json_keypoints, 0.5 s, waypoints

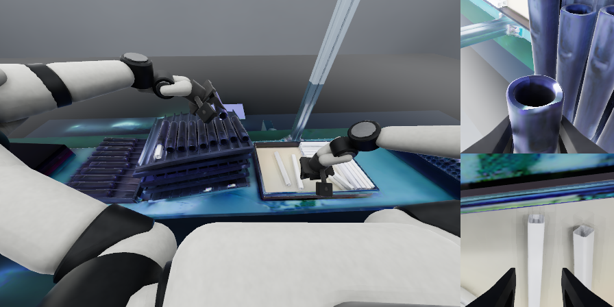R 401 -243 110, 14 -1 -99, 9 100 0, 33. L 528 97 327, 31 -63 -71, -19 69 -70, 30. Base. Camera 62 59 597, 69 0 -72, 0 -100 0
{"right": {"points": [384.0, -241.5, 228.7, 398.5, -269.1, 109.8, 403.3, -216.0, 110.0]}, "left": {"points": [491.5, 173.0, 412.2, 523.6, 114.0, 309.6, 532.8, 79.8, 344.2]}, "base": [0.0, 0.0, 0.000]}

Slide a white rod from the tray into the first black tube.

{"right": {"points": [389.7, -243.7, 159.7, 402.1, -272.0, 40.7, 407.6, -218.8, 40.6]}, "left": {"points": [491.7, 173.1, 412.1, 524.7, 109.9, 313.8, 531.6, 84.1, 339.7]}}
